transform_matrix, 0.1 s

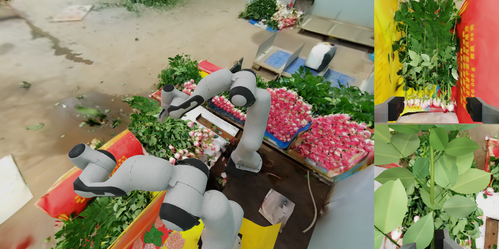R 592 -241 315, 16 -3 -99, -1 -100 3, 5. L 634 319 380, 0 0 -100, 97 -25 0, 77. Camera 96 419 1251, 28 -55 -79, -89 -45 0
right matrix: 0.988 -0.010 0.157 0.592 -0.006 -1.000 -0.028 -0.241 0.157 0.027 -0.987 0.315; gripper: 0.005
left matrix: 0.250 0.968 -0.001 0.634 0.968 -0.250 -0.005 0.319 -0.005 0.000 -1.000 0.380; gripper: 0.077

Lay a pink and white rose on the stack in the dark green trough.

right matrix: 0.989 0.015 0.145 0.583 0.016 -1.000 -0.001 -0.241 0.145 0.003 -0.989 0.339; gripper: 0.003
left matrix: 0.250 0.968 -0.002 0.634 0.968 -0.250 -0.005 0.319 -0.005 0.000 -1.000 0.380; gripper: 0.078
